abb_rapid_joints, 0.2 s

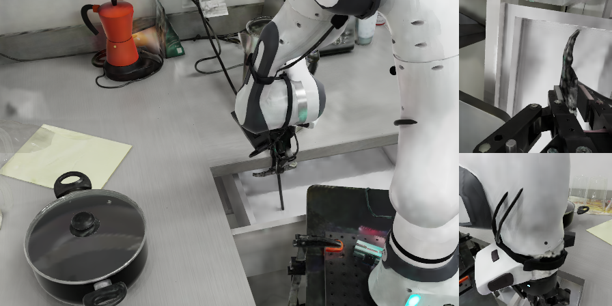R joints -33 21 -16 -148 23 166 82, 257 -345 46, -1 0 -100, 48 -88 -1, 20. Camera 270 659 991, 8 -74 -67, -99 -11 0
MoveAbsJ [-32.6,20.6,-15.7,-147.6,22.6,166.5,81.8], vmax, fine, tool0;
g_MoveTo 19.7;

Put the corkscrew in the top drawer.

MoveAbsJ [-41.4,32.2,-6.0,-142.6,28.4,173.9,76.6], vmax, fine, tool0;
g_MoveTo 0.1;
